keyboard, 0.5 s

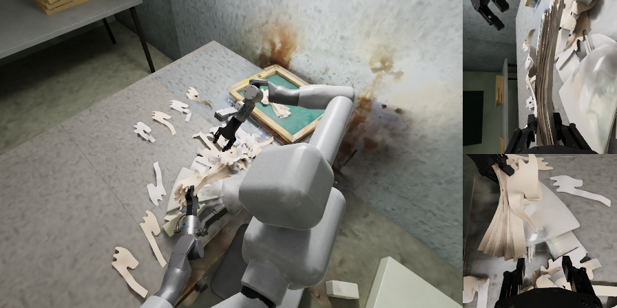R -50 811 574, -56 67 -49, -68 -3 73, 51. L -153 864 386, -6 29 95, 26 93 -27, 26. Camera 1023, 0 84 55, 100 0 0

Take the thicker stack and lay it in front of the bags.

R> d1 f1 s2 k1 l1 L> d37 f45 s93 e9 j1 x26
